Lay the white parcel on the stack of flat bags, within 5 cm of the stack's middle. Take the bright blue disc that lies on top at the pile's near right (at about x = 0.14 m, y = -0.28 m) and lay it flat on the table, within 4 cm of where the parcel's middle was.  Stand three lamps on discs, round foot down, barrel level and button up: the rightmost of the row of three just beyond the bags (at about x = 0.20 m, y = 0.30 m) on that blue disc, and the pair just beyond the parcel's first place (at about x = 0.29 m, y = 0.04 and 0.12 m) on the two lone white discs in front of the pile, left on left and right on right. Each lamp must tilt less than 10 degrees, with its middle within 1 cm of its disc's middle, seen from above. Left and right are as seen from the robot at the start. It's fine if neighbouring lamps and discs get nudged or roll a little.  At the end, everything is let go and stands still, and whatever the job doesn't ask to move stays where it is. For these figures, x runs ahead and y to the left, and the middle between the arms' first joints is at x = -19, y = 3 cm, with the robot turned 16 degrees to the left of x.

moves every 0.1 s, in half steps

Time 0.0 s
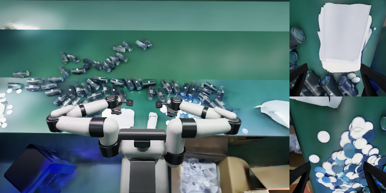C563 R549776364501600498502502600090e603688311 L457775368499600501499501400089e402688315

R521506493500490498463 L523504494500516500500
R545512487501480496463 L551508486500534500500
R568518481501480492477 L568512479496542497500
R570516483502482490500 L567508487498542498500
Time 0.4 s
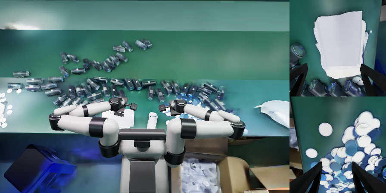C563 R554778362502600499490501599050e604684306 L464777366499600501481500402089e403689317

R564516482501480492500e496462461 L563508488500542498500e527490535
R564518482501478492500e494464464 L563510484500542500500e530486537
R564512492505478493500 L564504492502540498500
R561508498507478493500 L566506493502542498500
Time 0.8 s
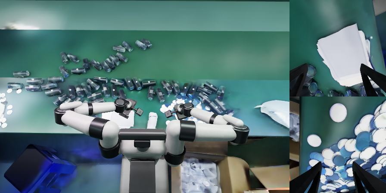C563 R567783357506600500471502596052e603678299 L477779363500600502451501413089e408689324

R560512492505480493500 L562512482498542500500
R555516485503480492500 L562514480498542500500
R544514489503478494500 L563510486500542500500e538500543
R536510490503478494500 L562512482498540502500e541500543
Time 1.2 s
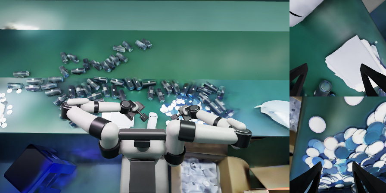C563 R576786356510599503456501590052e603676295 L488782360500600501429500430089e414690331

R532510491501478494500 L557506487500542500500
R532512489501478494500 L547506487500542500500
R532510491503478494500 L533508487500540502500
R533512487501478494500 L532506489500540500500
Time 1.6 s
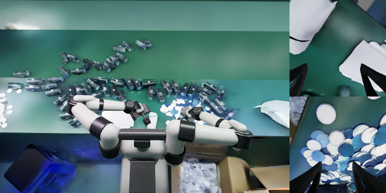C563 R581788354512599506441502581052e603675293 L497784358501600501412501453089e419691336

R532512489501478494500 L532506489498542500500
R532510489503478494500 L530508491498542502500
R531510487501478494500 L530506493500540502500
R533512487501478494500 L532504491502540500500
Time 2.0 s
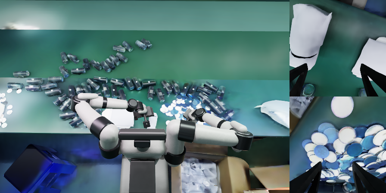C563 R587790353515598509429504570052e603675292 L502786356501600500402501480089e423692340

R535514487501480494500 L532504491500542500500
R539516482501480494500 L534504491500542500500
R541516483501488496500 L536504494502540500500
R541514483 L537500494502538500500
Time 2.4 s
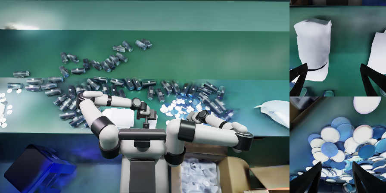C563 R593793351517598512422506562052e603675291 L507788354500600500400500505089e428693343

R526510488 L527498496500524500500
R513508492 L525500498500512498500
R503510496 L525502496500508500500
R502510498 L527502494500508500500
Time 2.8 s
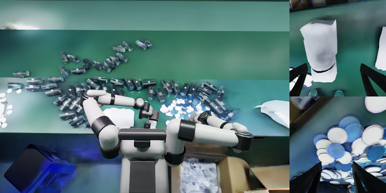C563 R597795349517598511422507562052e603675291 L512788354500600500401500517089e432694346

R500508500 L526500492500506500500
R498508502 L517502493
R500506502 L515500496500504500500
R500506500 L515500496
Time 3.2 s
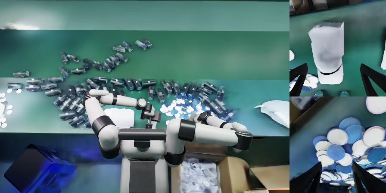C563 R597796349517598511422507562052e603676292 L515789352500600500402500519089e435696347

R500506500 L514500498500504500500
R500508500 L515500496
R500506500 L512500498
L508500499
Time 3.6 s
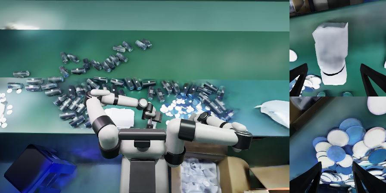C563 R597797349517598511422507562052e603677293 L516789352500600500402500520089e436697348

L506498499
L504498501
L504498499
L504498499
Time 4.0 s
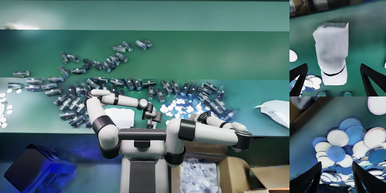C563 R597797349517598511422506562052e603677293 L517789352500600500402500520089e436697348

hold
hold
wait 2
R503514496 L504512501500498500500
R505530493 L508524501500494500500
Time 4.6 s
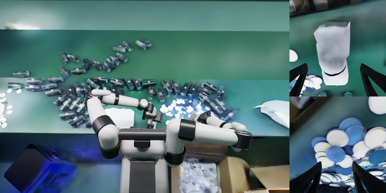C563 R597799349517598512422506562052e604677293 L517790352500600500402500520089e437698349

R505530493 L506536499
R501518496 L503536496
R501508504 L499534494
R503506505 L501528494
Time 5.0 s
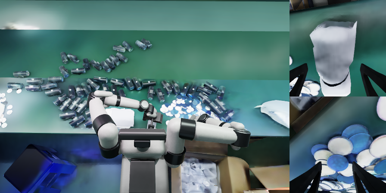C563 R598802348517598511422506562052e604680295 L518796353499600501402499518089e438702349

R503506505 L501522496
R501504506 L501520494
R501502504 L501516496
R501502504 L501514494
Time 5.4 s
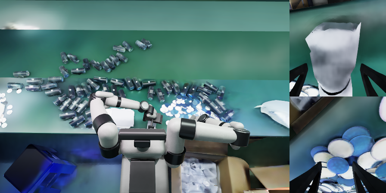C563 R598804347517598511422506562052e604680296 L518799353499600501402499518089e439704349

R503502507 L501512496
R503502507 L501512496
R503502505 L501514496
R501500504 L501510494
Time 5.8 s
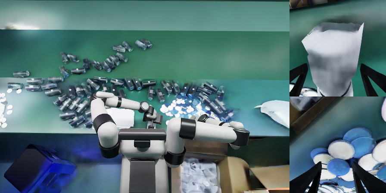C563 R598804347517598511422507562052e604681296 L518801353499600501402499518089e440705349

R501498504 L501506494
R501498506 L501502496
R501496506 L501502496
hold
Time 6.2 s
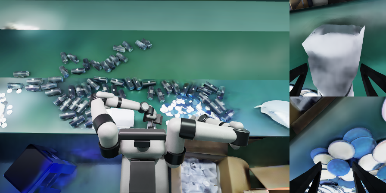C563 R598805347517598511422507562052e604681296 L518802352500600500402500518089e440706349

hold
hold
R503502505 L500500500500500500495
R505504507 L500500500500500500495
R505506509 L500500500500500500490
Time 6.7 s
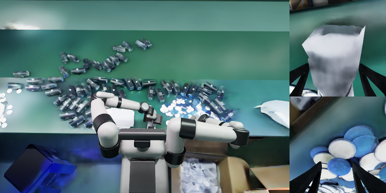C563 R599805348517598511422507562052e604681297 L518802352500600500402500518083e440706349

R501508508 L500500500500500500490
R501508508 L500500500500500500490
R499504506 L500500500500500500490
R499500504 L500500500500500500490
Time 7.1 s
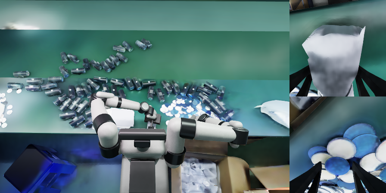C563 R599806349517598511422507562052e604682298 L518802352500600500402500518066e440706349

L500500500500500500490
L500500500500500500490
L500500500500500500495
L500500500500500500495
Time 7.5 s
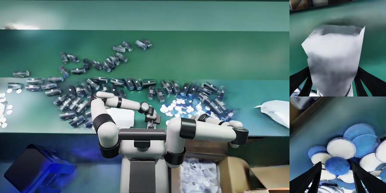C563 R599806349517598511422507562052e604682298 L518802352500600500402500518063e440706349

L500500500500500500495
L500500500500500500505
R499502504500500502495
R499502504500500502495
R500500502500502500490
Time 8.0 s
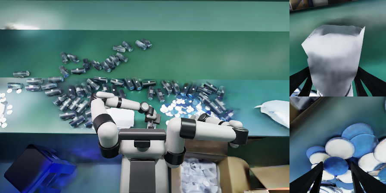C563 R599806349516598511421506561047e604683298 L518802352500600500402500518063e440706349

R502500500500502500490
R504500499500502500490
R502500498500502500490
R502500498500500500495
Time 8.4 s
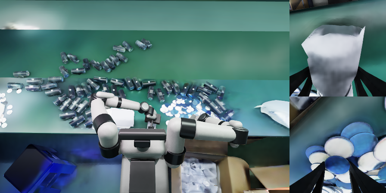C563 R599806350516598511422506562040e604683298 L518802352500600500402500518063e440706349

R502500498500500500495
R503500496500500500495
R500500498500500500505
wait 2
R500480498 L500486500
R500460498 L500470500
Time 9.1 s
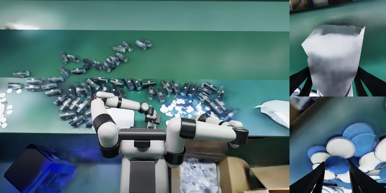C563 R599806349516598511422506562040e604682298 L518802352500600500402500518063e440706349

R473458502498498500500 L477464502
R444464507498498502500 L451464512502496500500
R428474504497496504500 L442470519502494502500
R429482500497496504500 L441478513
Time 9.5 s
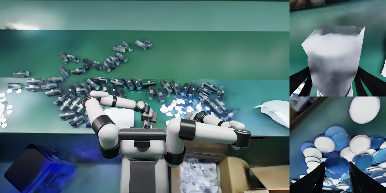C563 R589798350514598511420505560040e604679295 L510795353500600501401500517063e433698346

R429488502495496503500 L440482508498498500500
R422490503495494503500 L437484512
R420492505497494504500 L433488511500496500500
R420496503495496503500 L436490510
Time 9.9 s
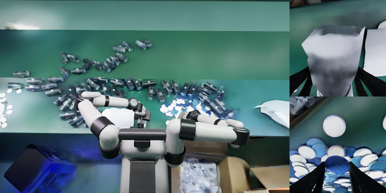C563 R575796351512599509419504558040e604680298 L498793355501600500401501515063e425692341

R420496503495494503500 L435492512
R418496503497494504500 L437492512502496502500
R419496499495494503500 L436492510
R419498497495494503500 L438492508
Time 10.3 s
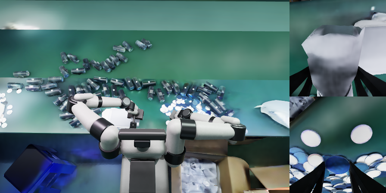C563 R561795353510599508417503556040e603684303 L486792357500600500401500514063e420687335

R419500499495494503500 L437494512500498500500
R419502497495494503500 L437494512
R419502497495494505500 L435496512500496500500
R419502499493494505500 L437498512500494500500
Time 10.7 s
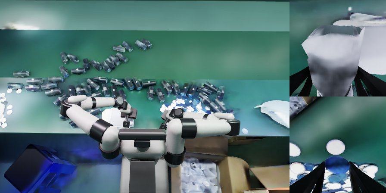C563 R548796354507599507415503553040e602689310 L476791358501600500401501513063e416683330

R417504498493492505500 L441498513
R435500503497494504500 L456498509500496502500
R441502502497494504500e479518541 L454500509
R437506502493492505500e476522545 L448502508500496500500
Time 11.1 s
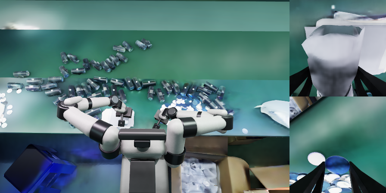C563 R535797353504600503414502551040e600696317 L468792360501600500401501511063e413682327

R426508504495488507500 L433506511502494502500
R433510503495490505500 L438506510502494502500
R455508501495494503500 L461504506
R466514498 L471508503
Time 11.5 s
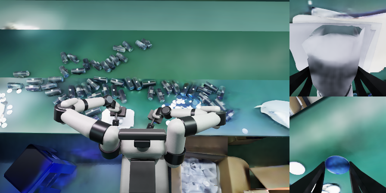C563 R522800354499600500411499545040e595702325 L457793362500600501400500508063e411681323

R474518500 L475512502
R474518500 L471514501
R477514502 L476514498
R485510504 L482510499
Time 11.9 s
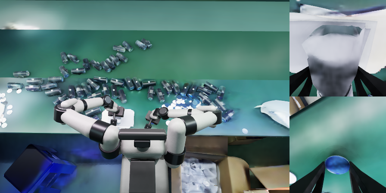C563 R518804354499600499411499545040e592707328 L453796363500600501400500508063e410681323

R491508503 L488510498
R497508504 L492510499
R499508504 L496510499
R497508504 L496510499
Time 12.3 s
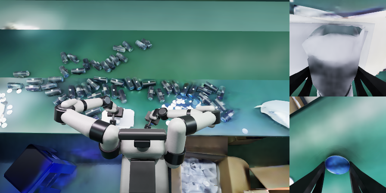C563 R518806354500600499411500545040e592709329 L451798362500600501400500508063e410682323

R495508503 L500510498
R497508504 L500512500
R497504504 L500508500
R495500503
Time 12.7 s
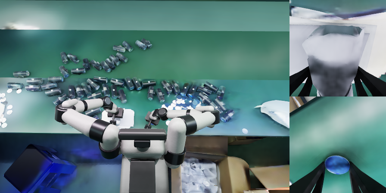C563 R518808353500600499411501545040e591710329 L451799362500600500400500508063e410684324

R495498503
R495498503
R495498503
R495498503
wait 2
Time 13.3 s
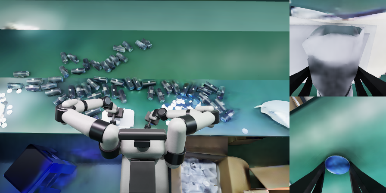C563 R517808354500600499411500545040e591710329 L451799362500600500400500508063e410684324

hold
hold
R500500500500498500518 L500500502500500500519
R500500500500498500518 L500500500500500500519
R502500500500500500512 L500500500500500500512
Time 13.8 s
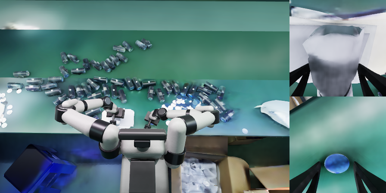C563 R517808354500600500410500545056e591710329 L451799362500600500400500508081e410684324

hold
hold
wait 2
R500490500 L500470500
R500480500 L500440500
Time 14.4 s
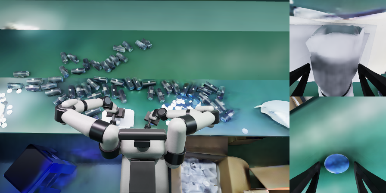C563 R517807354500600500410500544057e591710329 L452797362500600500400500508081e410682323

R500474498 L496422501
R504482501 L491454503
R502482527495496491500 L493482503499496504500
R495476552494492485500 L497498495497494508500
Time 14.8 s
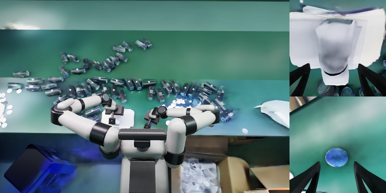C563 R517803357503600498409504542057e590708330 L451788363499600501400498506081e410677320

R484468574498490486500 L496500497499492508500
R484478538497492493500
R487488532495492491500 L502496498497496504500
R490488549494490487500 L500496498497494508500
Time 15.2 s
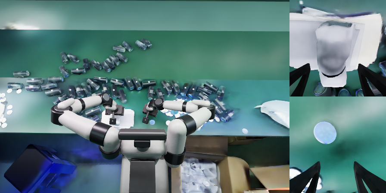C563 R516800368511599497407511536057e585708336 L451788362495600499400495502081e410677320

R482480570496488487500 L500494500499494508500
R482480546497492491500 L500496502
R486488538496492489500 L503492507499496506500
R486488548492488485500 L504488511499494508500
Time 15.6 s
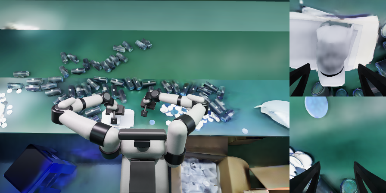C563 R514797378518598497406518530057e578708342 L451788362491600498400491500081e411677321

R482484558494488485500e439486540 L506486513499494508500
R476480557493484481500e422478544 L504484523501492508500
R479480563494478475500 L504486527500490510500
R476482561492476472500 L503488529500492510500
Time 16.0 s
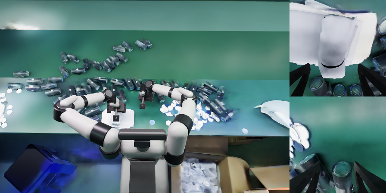C563 R512794393536593495408536517057e562706350 L452785366485599496401485494081e413676323

R474484557492478476500e394486529 L504490525499494508500
R479488539496486485500e414478518 L503492519499496506500
R481486529499492492500 L503494517
R483492528 L502496514
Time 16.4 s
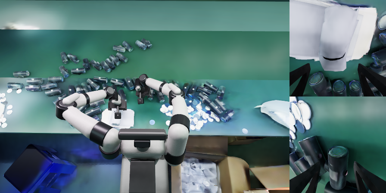C563 R510792402546589497411546508057e546704354 L453784370482598496402482492081e414677326

R489494527498498498500 L500496512
R489496520e449482502 L501496508
R489498514e447480499 L501496508
R488492512 L501496506500498502500
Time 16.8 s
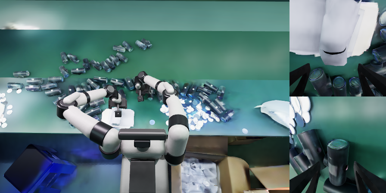C563 R510792406547588496412548507057e538702355 L453783372482598497402482491081e415677327

R489498504 L501498504
R496506499 L501498508
R502508500e480492497 L502496512
R504510501e476490496 L502496511
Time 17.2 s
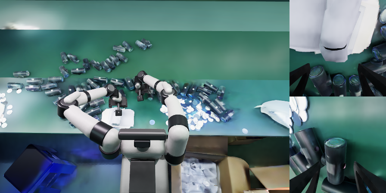C563 R509792407546589496412546508057e536702354 L454782374482598497402482490081e415677328

R500506498 L503496507
R494504497 L501498504
R494502497
R496502497
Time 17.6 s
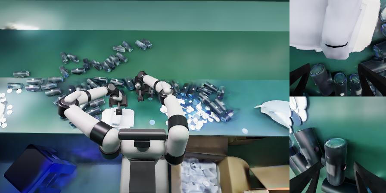C563 R509793407546589496412546507057e535701354 L454782376482598497402482490081e416677328

R496502497
R496502497
R496502497
hold
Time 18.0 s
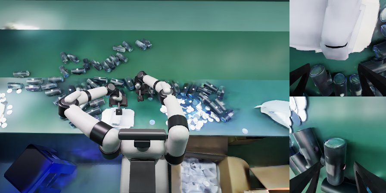C563 R509793407546589496412546507057e535701354 L454782375481598497402481490081e416677329

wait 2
R513516496
R522528491500504498500
R523522496
R521522497
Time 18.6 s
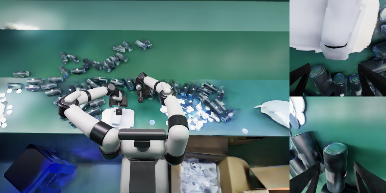C563 R511797406546589495412546508057e536702354 L454782375481598497402481490081e416677329

R518522501
R520524501
R522522502
R516516501e492504499
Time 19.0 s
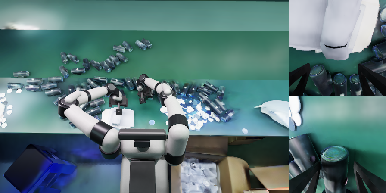C563 R513801405546588495412547508057e536704354 L454782375481598497402481490081e416677329

R512512500e490502498
R506508501
R498508502
R502508502
